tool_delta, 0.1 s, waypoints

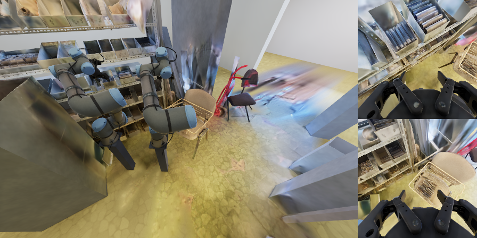R -113 458 956, 0 88 48, 100 0 -2, 88. L -703 476 991, 3 89 46, 100 -1 -5, 88. Camera 1065, 0 70 71, 100 0 0

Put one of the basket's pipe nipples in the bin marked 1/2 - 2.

L490499521504508495500
